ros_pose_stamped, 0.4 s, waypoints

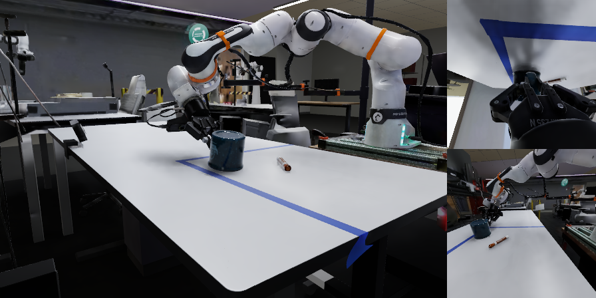R 677 -136 57, -1 75 -66, -100 -4 -3, 25. Camera 1140 661 218, -52 -83 -19, -85 53 -1
pose: {position: {x: 0.6768, y: -0.1359, z: 0.0574}, orientation: {x: -0.660, y: 0.627, z: 0.289, w: 0.296}}
gripper: {position: 0.0255}

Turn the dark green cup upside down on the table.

pose: {position: {x: 0.6695, y: -0.1406, z: 0.0386}, orientation: {x: -0.666, y: 0.630, z: 0.291, w: 0.274}}
gripper: {position: 0.0003}
